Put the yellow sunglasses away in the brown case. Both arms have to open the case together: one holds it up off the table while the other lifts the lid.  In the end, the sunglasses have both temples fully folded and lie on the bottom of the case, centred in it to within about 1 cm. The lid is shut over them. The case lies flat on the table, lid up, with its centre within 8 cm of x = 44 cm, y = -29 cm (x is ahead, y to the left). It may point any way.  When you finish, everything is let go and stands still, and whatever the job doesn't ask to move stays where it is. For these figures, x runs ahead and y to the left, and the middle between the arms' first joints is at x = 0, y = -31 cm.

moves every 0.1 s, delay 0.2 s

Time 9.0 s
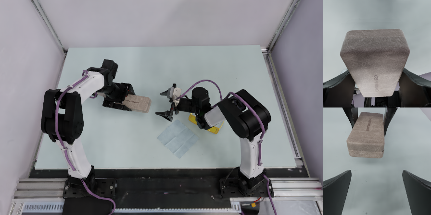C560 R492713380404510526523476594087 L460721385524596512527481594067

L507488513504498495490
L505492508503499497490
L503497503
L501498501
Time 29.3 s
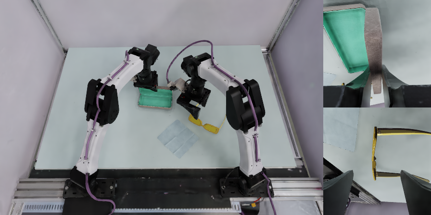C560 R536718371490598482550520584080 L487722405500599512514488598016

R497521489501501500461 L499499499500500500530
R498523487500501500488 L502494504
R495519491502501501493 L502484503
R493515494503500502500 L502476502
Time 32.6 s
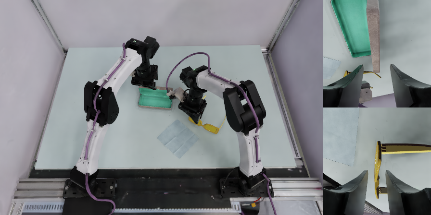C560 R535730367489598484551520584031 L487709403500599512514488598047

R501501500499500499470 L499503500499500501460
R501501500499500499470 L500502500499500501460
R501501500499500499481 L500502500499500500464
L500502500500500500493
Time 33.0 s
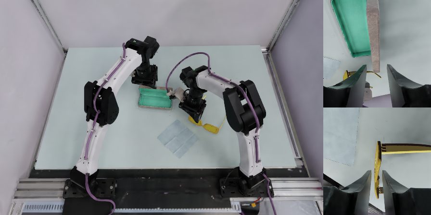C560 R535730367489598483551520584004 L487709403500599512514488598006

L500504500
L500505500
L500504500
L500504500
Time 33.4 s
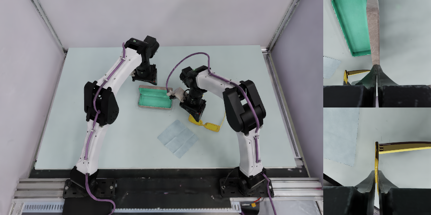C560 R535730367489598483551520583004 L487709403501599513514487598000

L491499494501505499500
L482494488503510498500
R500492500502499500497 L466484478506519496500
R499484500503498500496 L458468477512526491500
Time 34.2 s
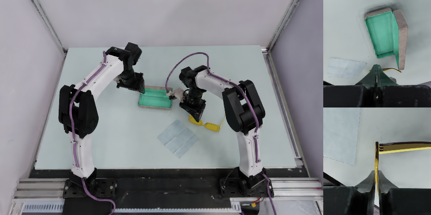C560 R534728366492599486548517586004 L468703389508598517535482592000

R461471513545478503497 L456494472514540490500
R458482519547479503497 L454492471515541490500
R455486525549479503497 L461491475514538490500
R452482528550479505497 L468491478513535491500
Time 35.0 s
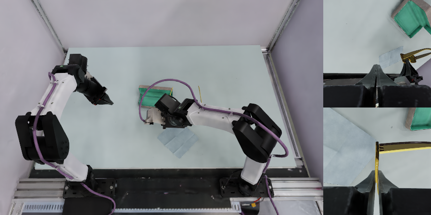C560 R511723363483587547499452588004 L442700374533592524572460557000

R417479530551481512497 L502498496502508496500
R412489527549482512497 L502498497501505496500
R421489523544485512497 L502498498501504496500
R430480520540488513497 L502498498500503496500
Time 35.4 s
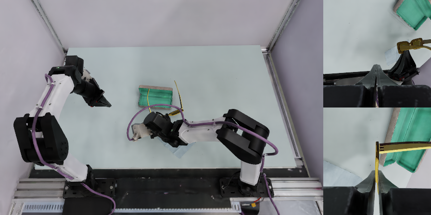C560 R489727367464563569481423561004 L442699372535591523576458550000

R442465519533491516496 L501499499500502497500
R451460515526493517496
R469459510519496515496
R480459508514499515496
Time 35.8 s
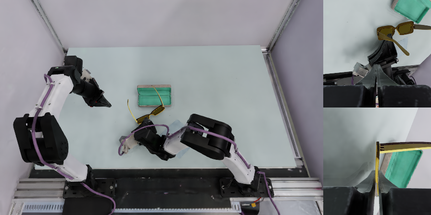C560 R473733370453544577474410536004 L442699372538590523576456548000

R487461507510501514497
R490466506508502513496
R491469505507502512496
R492470505507502511496
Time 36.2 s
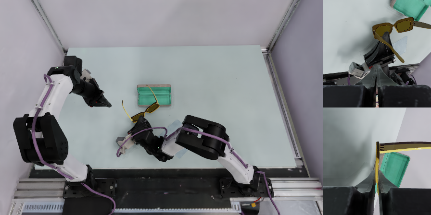C560 R470731371450538578475408529004 L443699372539589523576455548000

R493472504506502511497
R494477503505502509496
R496482502503501507496
R497486501502500505496
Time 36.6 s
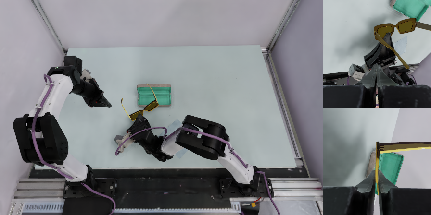C560 R468727372449532580481405526004 L443699372539589523576455548000

R498491501501500503497
R499493500
R500495500
R500496500
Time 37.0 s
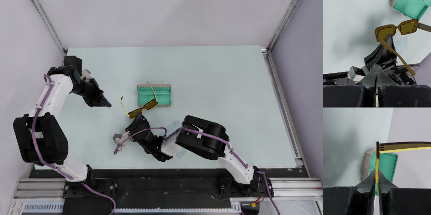C560 R468724372449529581484404524004 L443699372539589523576455548000

R500496500
R500497500
hold
R500502500
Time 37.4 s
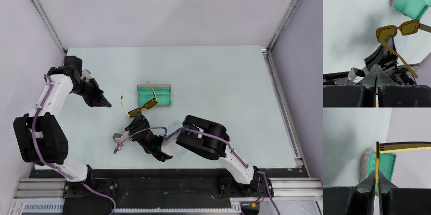C560 R467723373448528581486404523004 L443699372539589522576455548000

R501504500
R501504500
R501504500
R501504500
R501504500
R501504500 L513505504
R501504500 L526510508
R501504500 L528511509
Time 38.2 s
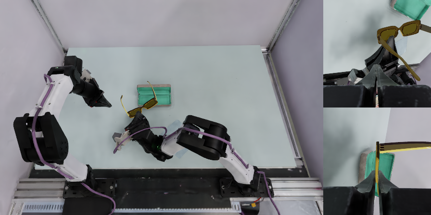C560 R467722373448527581486404523004 L443699372539589522575455548000

R500503500 L536512514
R500503500 L536510519
R500502500 L530508518
R500502500 L533508521503499500500
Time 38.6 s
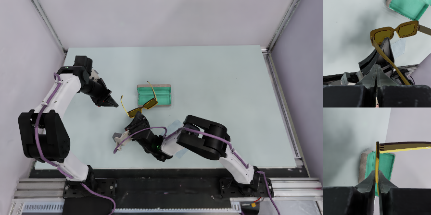C560 R467722373448528581485404524004 L450702374539590520576457548000

L535507525505499500500
L531504525506499499500
L532511523506500499500
L530515520506499499500
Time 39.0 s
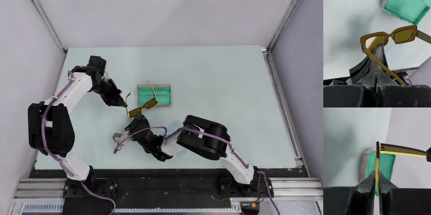C560 R468723373448528581485404524004 L460708377538591517577459549000

L528520518506499499500
L527526513505499499500
L520523508504499499500
L513518506504499499500
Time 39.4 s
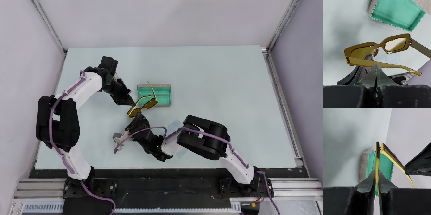C560 R468723373448528581485404524004 L468714381538591519576458549000

L508495516504500499500
L506476526504500499500
L508459542503500500500
L511447551503501500500
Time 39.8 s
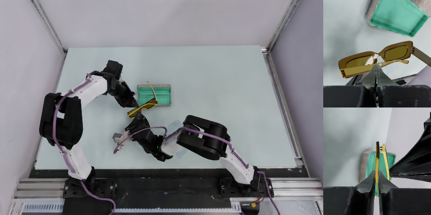C560 R467723372448528581485404524004 L470717383538590520576457549000

L517449551
L521458544
L529474525495501502500
L536484509494501502500
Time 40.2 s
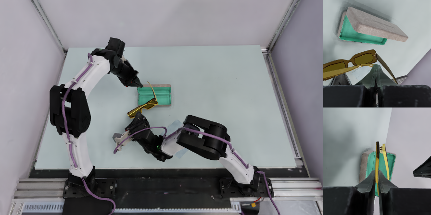C560 R467723372448528581485404524004 L474701402539588527575452546000

L537491494493501502500
L538491483495501502500
L534491478497500501500
L510494471
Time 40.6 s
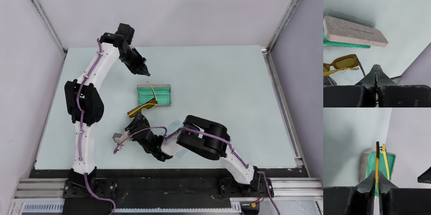C560 R467723372448528581485404524004 L485696409539589524576454547000

L489493468
L482488475
L478480484508499497500
L477483488511500496500
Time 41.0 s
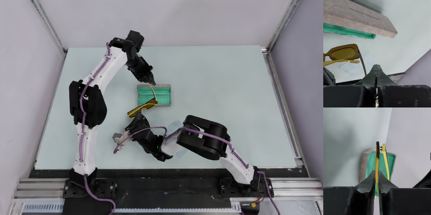C560 R467723372448528581485404524004 L485702397535593513578463551000

L479492486509501497500
L481502485508502497500
L485508488509503497500
L489510488508504497500
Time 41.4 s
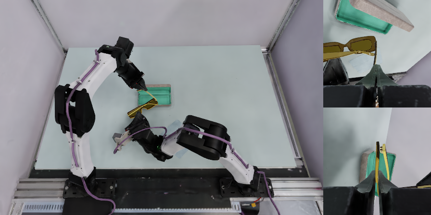C560 R467723372448528581485404524004 L477702391535592517575462553000

L492513489508504497500
L497511494510504496500
L499512494510504496500
L501502499509504496500
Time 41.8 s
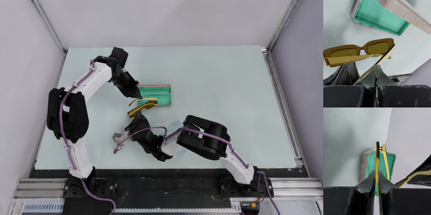C560 R467723372448528581485404524004 L472711385534593516576463554000

L503499503509504496500
L505497505509503496500
L504500501508503496500
L504500499507503497500
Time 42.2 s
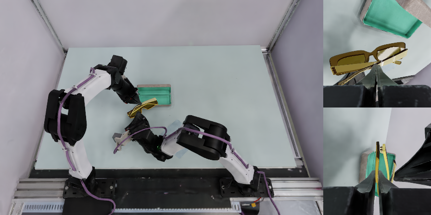C560 R467723372448528581485404524004 L472716384535592517576462553000

L505496501507503497500
L506494502507503497500
L506496501507503497500
L506498499506503497500
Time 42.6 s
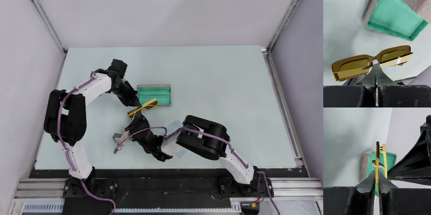C560 R467723372448528581485404524004 L472719383535592518576460552000

R500498500 L506500498505503498500
R500496500 L505498498505503498500
R499495500 L505497498504503498500
R499495500 L504496499504502499500
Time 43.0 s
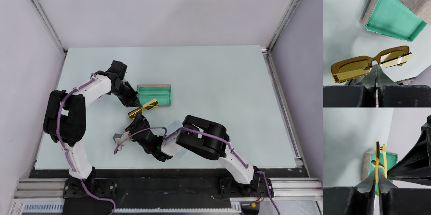C560 R468724372449530581484404525004 L472721383537591520575458551000

R499494500 L504495498503502499500
R499494501 L504495498503502499500
R499494501 L503496498503502499500
R499495500 L503496498503502499500
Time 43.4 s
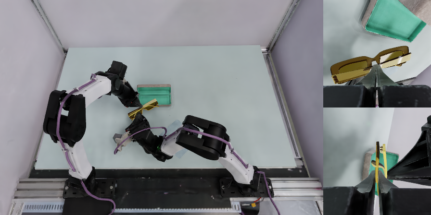C560 R468724372449530580484405525004 L472721383537591521575458551000

R499495500 L503496499502502499500
R499495500 L502497499
R500497500 L502498499
R500497500 L502499498
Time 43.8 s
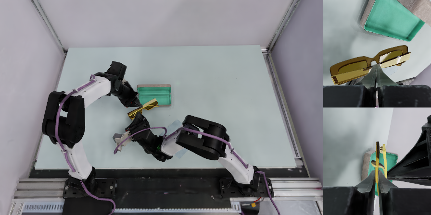C560 R467724372448529581485404524004 L472720383538590523575456550000

R500497500 L502499499
R500497500 L502499499
R500497500 L502499499
R500498500 L502499499
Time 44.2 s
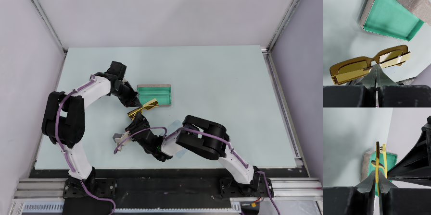C560 R467724372448529581485404524004 L472720383538590523575456549000

R500498500 L502499499
R500498500
R500498500
R500498500
R500498500
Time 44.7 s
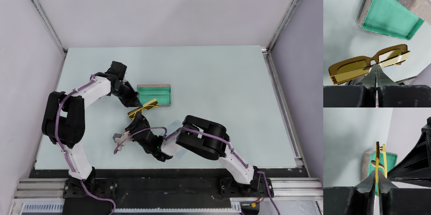C560 R467724372448529581485404524004 L473720383538590523576456548000

R500498500
R500498500 L494486503
L489473506
L473457510500499500500
R501503500 L459445514501497500500
R505508504495505498497 L448448518502490500500
R508509509491510498497 L446456517501485500500
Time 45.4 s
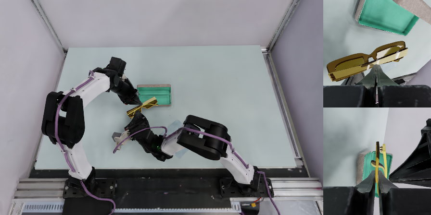C560 R467720373447526581487403522004 L470711385539590521576456548000

R513506518485519498497 L457473518501478500500
R517502525481526498497 L466485522500472499500
R523502529478531498497 L471492529501465499500
R531508530475534496497 L471493536503459499500
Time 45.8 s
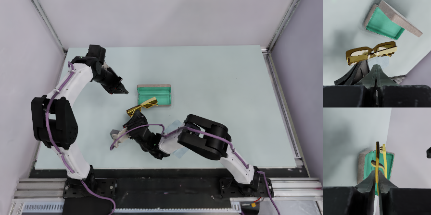C560 R466719376455531584491405531004 L457701390536589528568454558000

R538520527473535493497 L469494542505455500500
R541531523471535491497 L467495544506453500500
R542545515472531488497 L468496542506456500500
R544559508472528485497 L469497538506460499500
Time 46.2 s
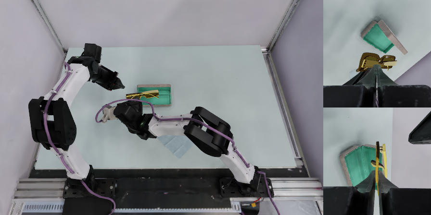C560 R466707388475543587513412547004 L452700397525589538545454577000

R543560498476522483497 L473498531505467500500
R537550495480517484497 L476499526504473500500
R531540491485511486497 L479500519503480501500
R525532491489508489497 L483500516503486501500
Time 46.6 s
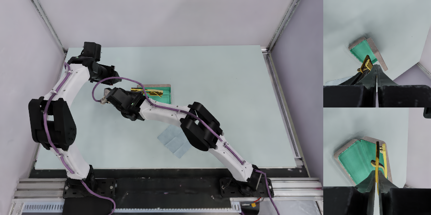C560 R472714394494559581521422559004 L448699404514588545523452585000

R521530492492505490497 L485501514503490501500
R518528494493504491497 L486501513503491501500
R516527495494504492497 L487501513503492501500
R515527495494503492497 L487501512503493502500
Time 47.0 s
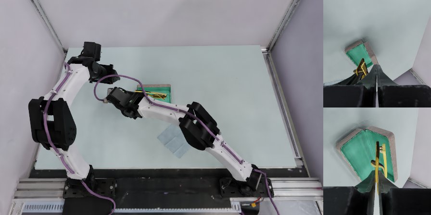C560 R474715393499562578521424561004 L447699404512588546517452586000

R514525496495503492497 L488501511503494501500
R511518497496502493497 L490502508502495501500
R507509499498501496497 L494503505
R503499500 L498504501
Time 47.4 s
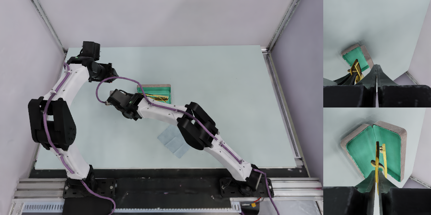C560 R477722391505566575518426564004 L444698407509586550513450585000

R499493501 L501505499
R498493501 L501505497
R498493501 L501504497
R498493501 L501503497
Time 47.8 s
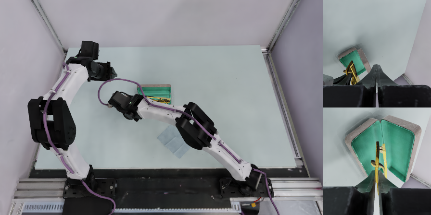C560 R479724391507567574517426565004 L443698408507586550511449585000

R498494501 L501502498
R498493501 L501501498
R498494501 L501501498
R499494501 L501501499
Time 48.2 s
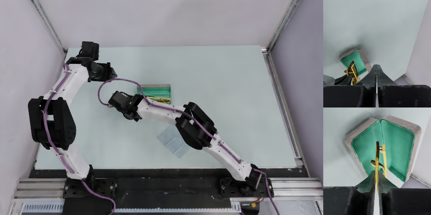C560 R479724391507567574517426565004 L443699408507586550511450586000

R499494501
R498494501
R499495501
R499495500
R499495500
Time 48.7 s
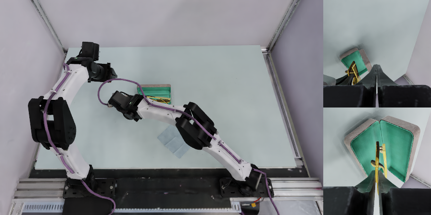C560 R478724391506566575517426565004 L443699407507587550511450586000

R500496500
hold
hold
R501503499
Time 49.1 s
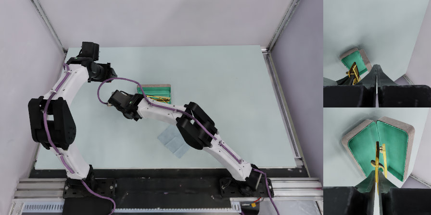C560 R478722392505566575518425564004 L443699407507587550511450586000

R501504499
R501504499
R501504499
R501504499
R501507505498494498497
R501509511497488498497
R500514514497487498497
R497513517497488501497
